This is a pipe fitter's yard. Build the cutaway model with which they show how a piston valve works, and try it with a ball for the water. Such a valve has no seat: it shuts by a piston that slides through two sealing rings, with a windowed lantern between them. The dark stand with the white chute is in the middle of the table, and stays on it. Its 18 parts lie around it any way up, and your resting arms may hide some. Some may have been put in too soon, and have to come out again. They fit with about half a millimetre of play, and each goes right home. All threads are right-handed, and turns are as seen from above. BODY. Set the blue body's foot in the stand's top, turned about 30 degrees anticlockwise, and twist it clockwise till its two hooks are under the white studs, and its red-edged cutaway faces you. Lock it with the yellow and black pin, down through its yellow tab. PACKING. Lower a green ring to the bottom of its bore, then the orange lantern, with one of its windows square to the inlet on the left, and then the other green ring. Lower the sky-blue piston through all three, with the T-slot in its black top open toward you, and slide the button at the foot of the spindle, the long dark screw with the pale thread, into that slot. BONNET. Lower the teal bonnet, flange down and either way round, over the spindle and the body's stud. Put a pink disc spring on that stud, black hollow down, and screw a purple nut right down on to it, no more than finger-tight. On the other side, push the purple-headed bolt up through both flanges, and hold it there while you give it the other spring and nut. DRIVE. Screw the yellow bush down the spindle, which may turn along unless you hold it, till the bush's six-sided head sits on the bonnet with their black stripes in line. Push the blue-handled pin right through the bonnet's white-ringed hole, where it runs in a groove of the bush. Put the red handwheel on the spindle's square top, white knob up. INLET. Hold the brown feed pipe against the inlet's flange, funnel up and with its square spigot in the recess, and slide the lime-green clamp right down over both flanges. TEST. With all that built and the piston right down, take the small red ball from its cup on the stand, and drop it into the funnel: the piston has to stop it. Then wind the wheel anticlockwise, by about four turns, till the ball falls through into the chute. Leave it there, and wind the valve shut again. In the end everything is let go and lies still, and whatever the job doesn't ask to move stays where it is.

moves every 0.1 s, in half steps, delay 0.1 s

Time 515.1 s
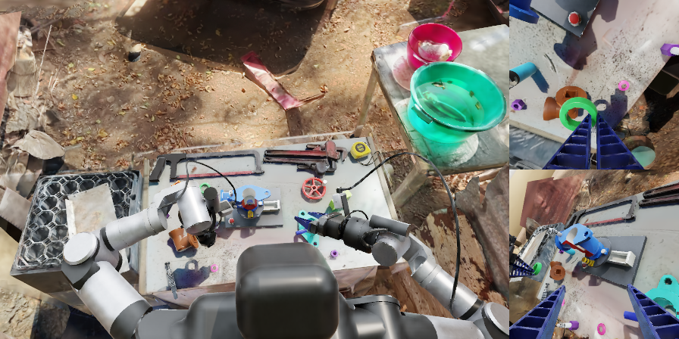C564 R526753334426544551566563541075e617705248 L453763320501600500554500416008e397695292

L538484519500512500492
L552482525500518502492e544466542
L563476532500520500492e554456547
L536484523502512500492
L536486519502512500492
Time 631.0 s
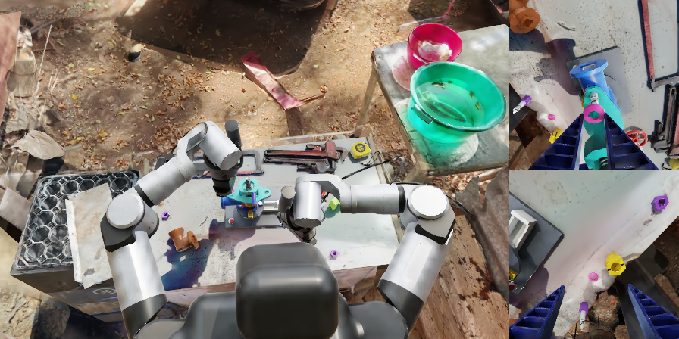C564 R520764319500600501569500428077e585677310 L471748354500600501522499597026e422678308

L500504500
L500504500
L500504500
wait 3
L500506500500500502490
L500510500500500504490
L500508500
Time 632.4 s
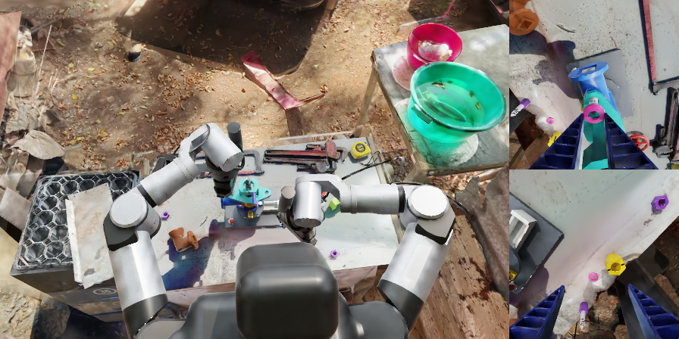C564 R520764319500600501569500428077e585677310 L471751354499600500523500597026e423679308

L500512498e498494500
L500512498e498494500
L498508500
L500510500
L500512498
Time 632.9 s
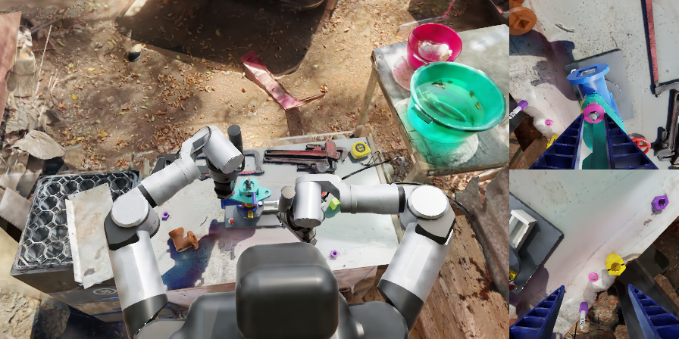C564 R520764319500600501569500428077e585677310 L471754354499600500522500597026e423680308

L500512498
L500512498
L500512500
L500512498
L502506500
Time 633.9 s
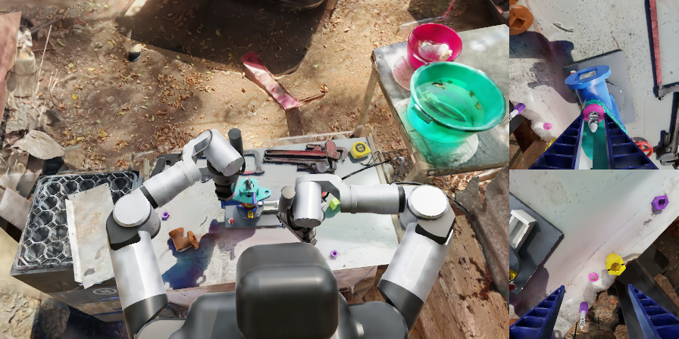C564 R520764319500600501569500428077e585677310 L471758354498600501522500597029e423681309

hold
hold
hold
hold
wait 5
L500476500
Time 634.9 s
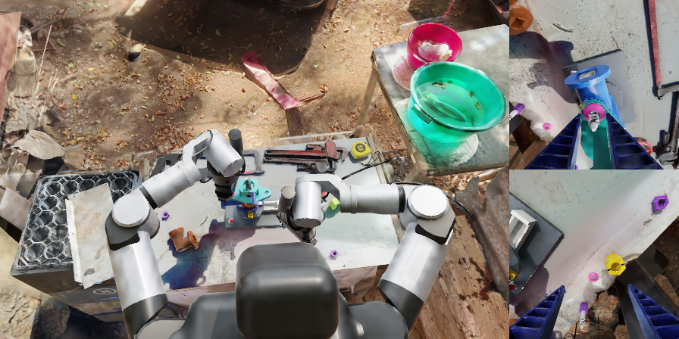C564 R520764319500600501569500428077e585677310 L471757354498600501522499597032e422680308

L500452500
L472442498
L444446495498496500500
L428470494498494500500
L432490494500494498500
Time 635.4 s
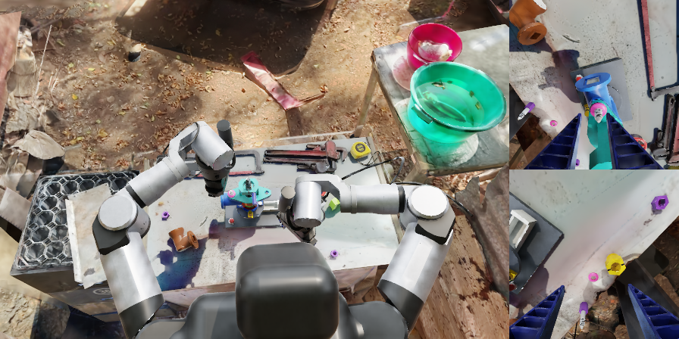C564 R520764319500600501569500428077e585677310 L461746354498600501520499598032e417676306

L429504490
L461502493
L460502495498496500500
L444500493498494500500
L426502494500492500500
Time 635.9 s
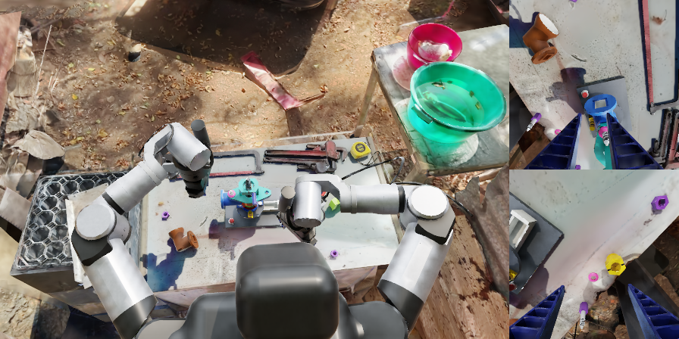C564 R520764319500600501569500428077e585677310 L446746352498600501516500599032e407675301

L460502495
L460504495498498498500
L444504493498496498500
L426504494500492500500
L460502496
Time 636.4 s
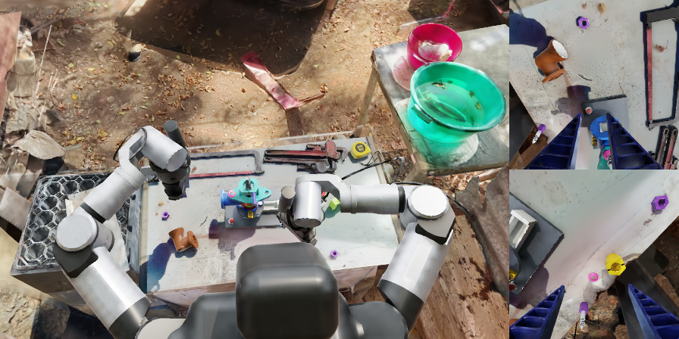C564 R520764319500600501569500428077e585677310 L431746351498600501512499599032e399674295

L464516495498496498500
L450530496498496498500
L434538494498492500500
L448550495500492500500
L458560494500492500500
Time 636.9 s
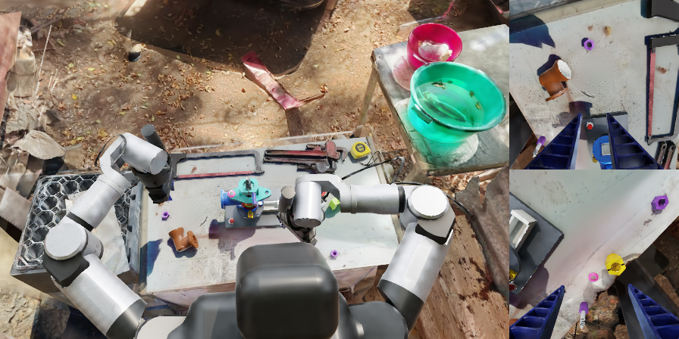C564 R520764319500600501569500428077e585677310 L419753351499600501508499600032e394677291

L462566493498492500500
L464568495498492500500
L466570495498494500500
L468570493498494500500
L480542494
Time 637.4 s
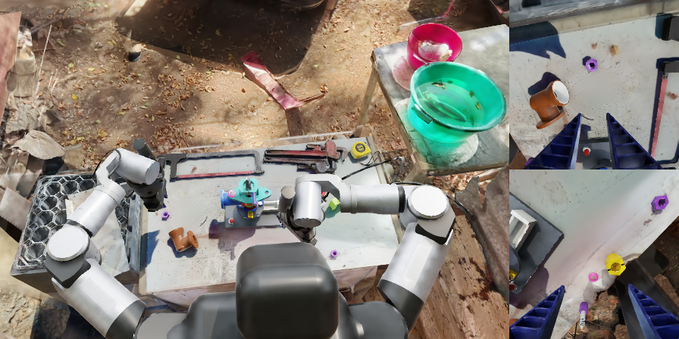C564 R520764319500600501569500428077e585677310 L411770350499600501502499600032e392683289

L482540494
L482546500500496498500
L476552494498494500500
L480542494
L488530497e502526498
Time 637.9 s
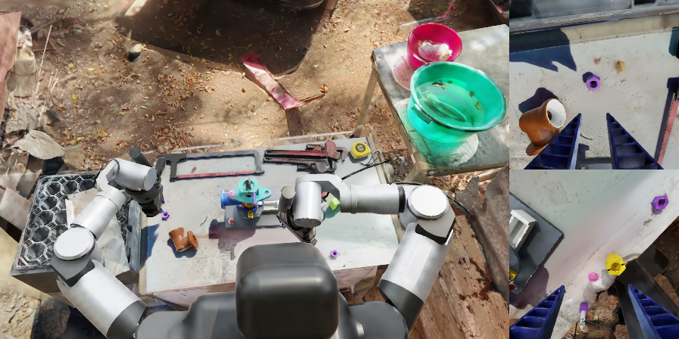C564 R520764319500600501569500428077e585677310 L406780349499600501499499600032e392688289

L492524497e502524498
L500522498498498498500
L498520498
L498516500
L498514498
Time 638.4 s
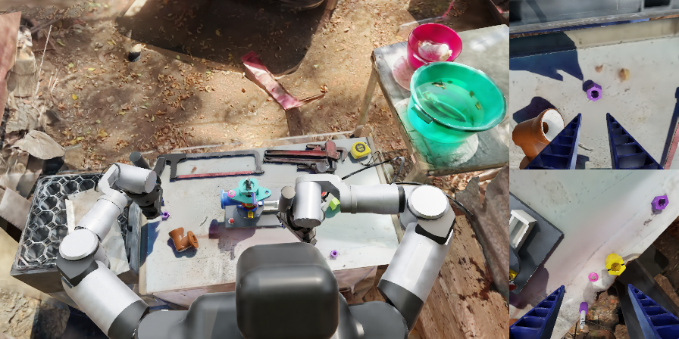C564 R520764319500600501569500428077e585677310 L405785349500600500499500600032e393692289

L498516498
L498516498
L498516498
L498510498
L498506498
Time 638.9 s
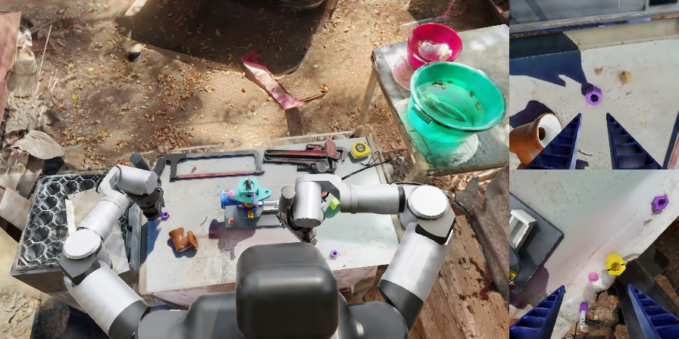C564 R520764319500600501569500428077e585677310 L405788349500600500499500600032e393694289

hold
hold
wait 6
L498516500500498500507
L498528500500498500507
L496530498500500500505
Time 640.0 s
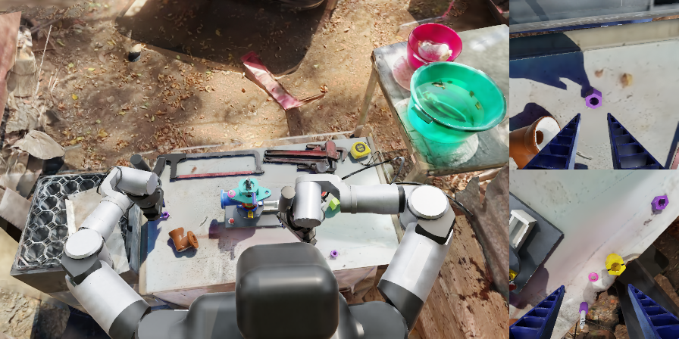C564 R520764319500600501569500428077e585677310 L405791349500600500498500600038e394695289

L496516500
L498514500
L500516500
L500516498
L498512500
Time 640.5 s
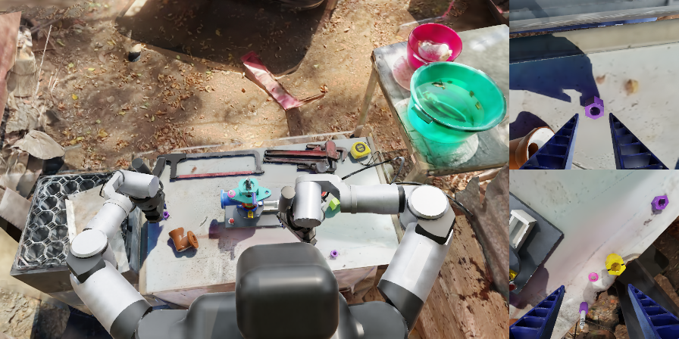C564 R520764319500600501569500428077e585677310 L405795349500600500498500600039e395698290

L500512502
L498514500
L498514500
L498508500
hold
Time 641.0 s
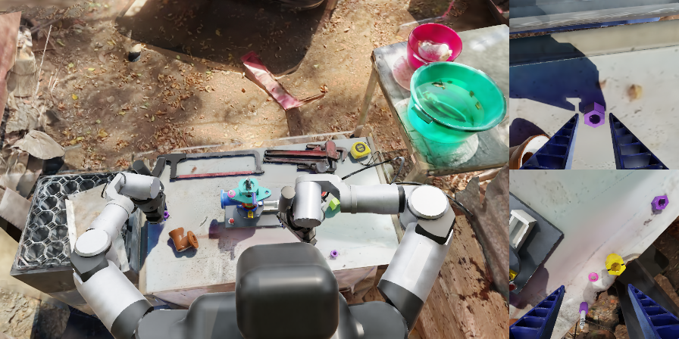C564 R520764319500600501569500428077e585677310 L404798349500600500498500600039e396699290

hold
hold
hold
L500500500500500500471
L500500500500500500471
L500500500500500500482
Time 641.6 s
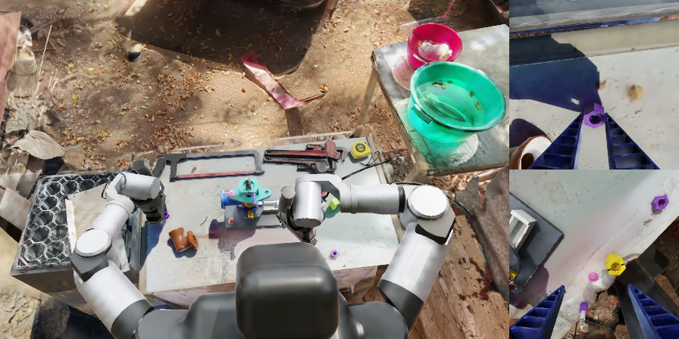C564 R520764319500600501569500428077e585677310 L404798349500600500498500600024e396699290

L500500500500500500487
L500500500500500500487
L500500500500500500487
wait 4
L500474500
L500448500
L514414503500496500490
L530398505500490498490
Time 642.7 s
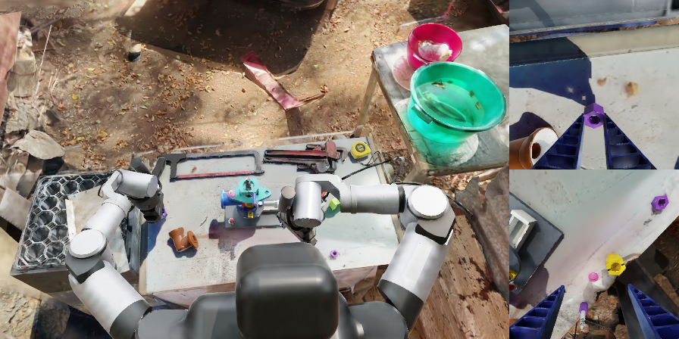C564 R520764319500600501569500428077e585677310 L404789348499600499495501600024e394694289

L541388508502488498490
L544390506502486500490
L548390506502486500490
L546390506500484500490
L552392507500484498490e507472509
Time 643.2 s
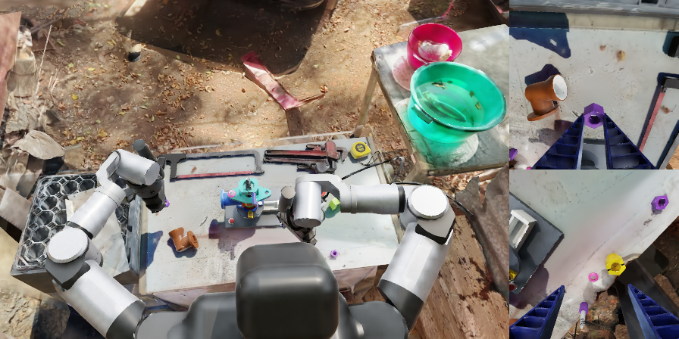C564 R520764319500600501569500428077e585677310 L414762349499600499480501598024e392682289

L558396507502484498490e511474511
L568430506502486500490
L572458506502490500490
L572472502500490500490
L542480502500494500490
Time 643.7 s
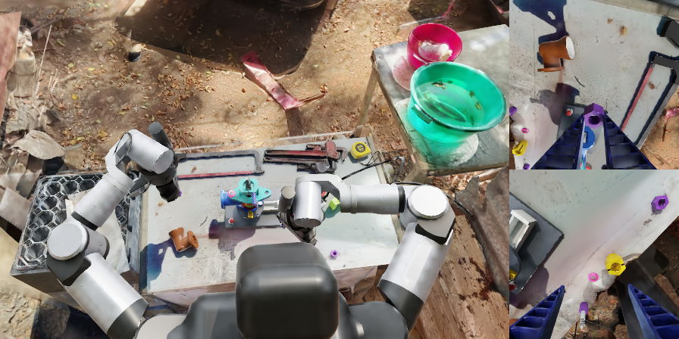C564 R520764319500600501569500428077e585677310 L430746351499600500466500594024e397678294

L546490502500496500490
L560498503500490500490
L576498505500492500490
L548498502
L546496502500494500490
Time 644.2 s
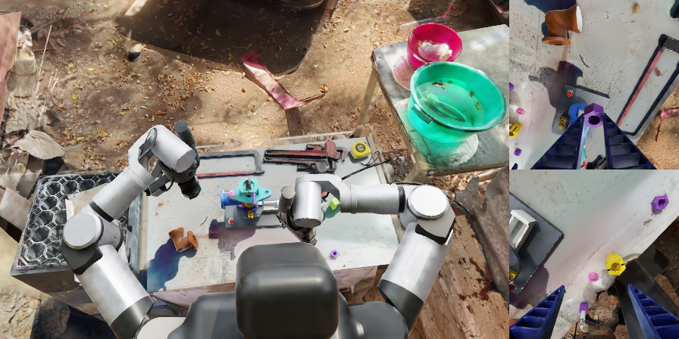C564 R520764319500600501569500428077e585677310 L444745352500600500461500592024e404677299

L558498505500488500490e534490521
L574498504500490500490e546488526
L546496504
L544496504500496500490
L548498504500492500490
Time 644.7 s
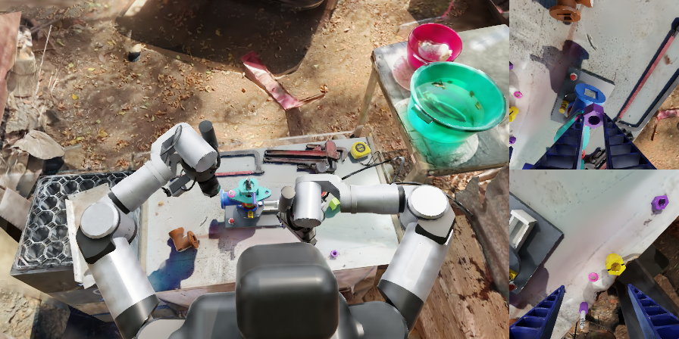C564 R520764319500600501569500428077e585677310 L457745353500600499452500588024e412676304

L550498502500494500490
L538498503502494502490
L530498503502496502490
L518498502
L510504501500498500490
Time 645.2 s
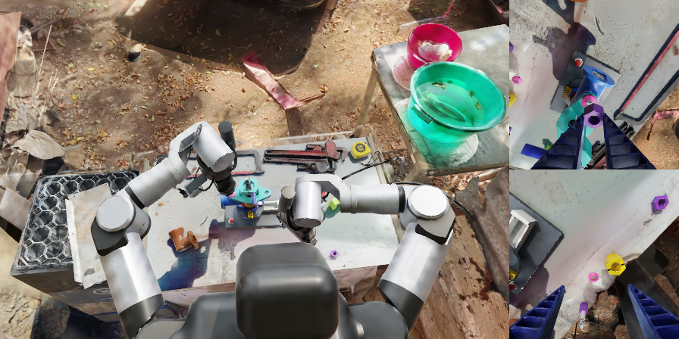C564 R520764319500600501569500428077e585677310 L467745353499600500449500586024e418676307

L510508501
L512510501e510492503
L510510501500498500490e508490503
L508506501
L510508499
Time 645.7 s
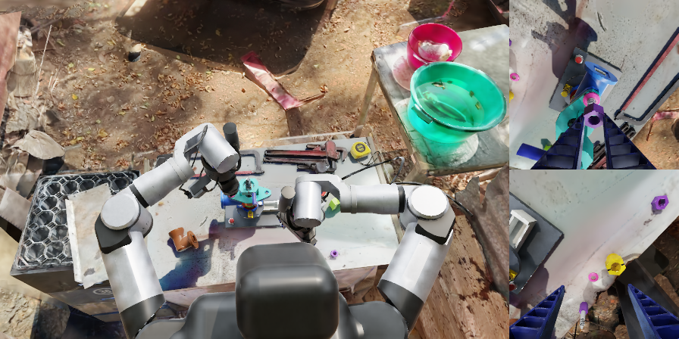C564 R520764319500600501569500428077e585677310 L469747354499600500447499585024e420676307

L510508501500498500490
L506504501
hold
hold
hold
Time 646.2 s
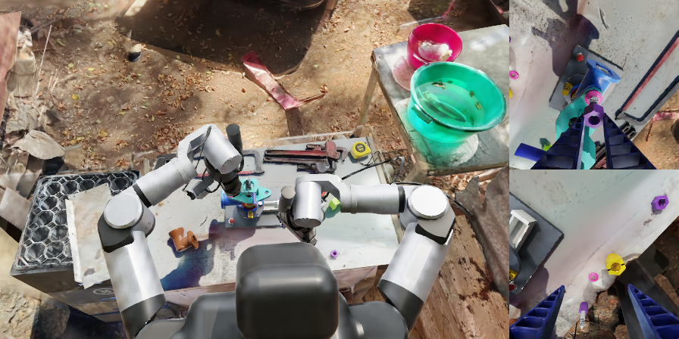C564 R520764319500600501569500428077e585677310 L471748354499600500447499585024e421676308

hold
L498502498
L498502496502502498490
L498504496
L498504498
L500508500
L500512500
L500510498
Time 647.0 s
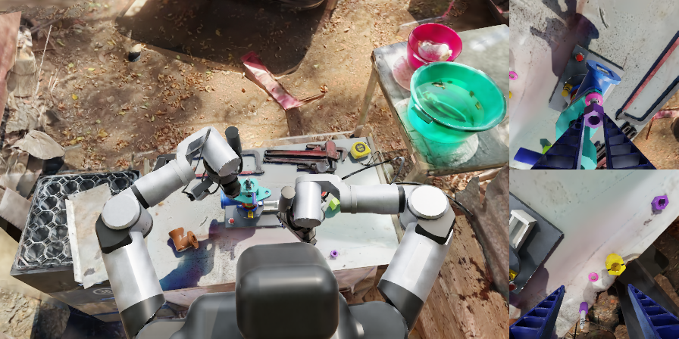C564 R520764319500600501569500428077e585677310 L470750354500600501447499585024e420677307

L500510498
L500512498
L500510498
L500510498
L500512500
